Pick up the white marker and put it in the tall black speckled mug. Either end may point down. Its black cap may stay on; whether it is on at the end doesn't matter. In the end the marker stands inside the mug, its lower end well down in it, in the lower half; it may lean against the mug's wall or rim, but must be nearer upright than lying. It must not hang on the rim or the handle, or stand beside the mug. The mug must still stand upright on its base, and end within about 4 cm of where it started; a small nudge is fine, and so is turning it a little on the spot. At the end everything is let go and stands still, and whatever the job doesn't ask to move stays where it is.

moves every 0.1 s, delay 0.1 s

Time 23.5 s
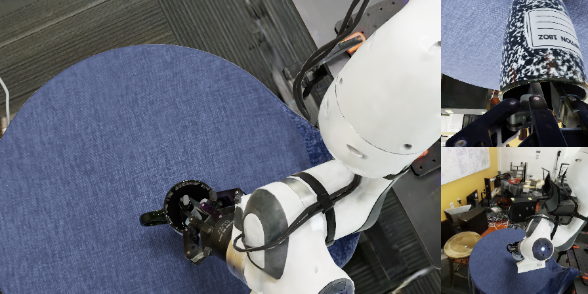C577 R487781290447574542438501422015e562639321

R502502501
R502502500
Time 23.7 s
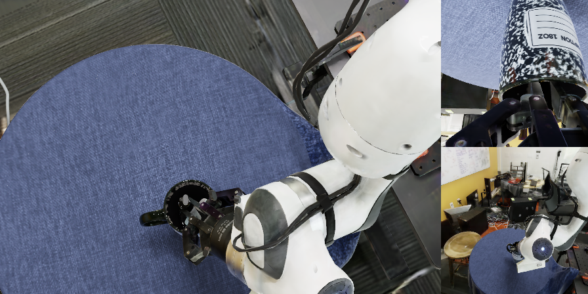C577 R487781291447574543438501422015e562639321

R502502500
R502502500
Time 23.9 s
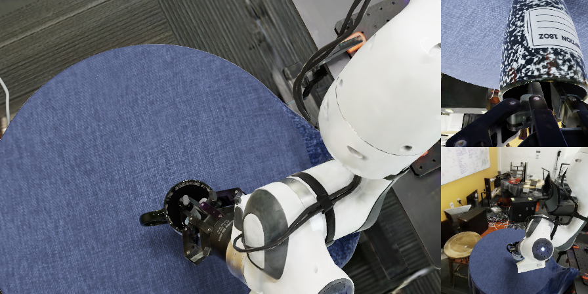C577 R487781291447573543438501422015e562639321

R502501500
R502501500
